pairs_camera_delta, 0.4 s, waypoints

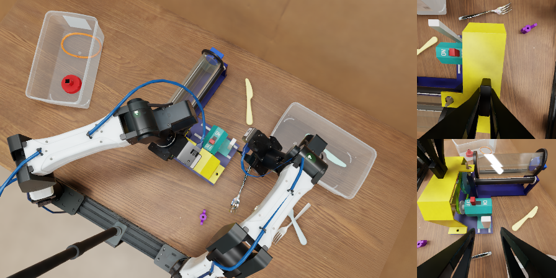R 106 21 803, -62 -31 72, 58 -81 14, 44. L -85 25 786, 23 30 92, -56 82 -13, 15. Camera 959, 0 -16 -99

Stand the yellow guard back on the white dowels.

R: position x=+0 y=+0 z=+0 grip=+1 | L: position x=-1 y=+2 z=-3 rotation rx=+1.2 ry=-0.2 rz=+0.0 grip=-2
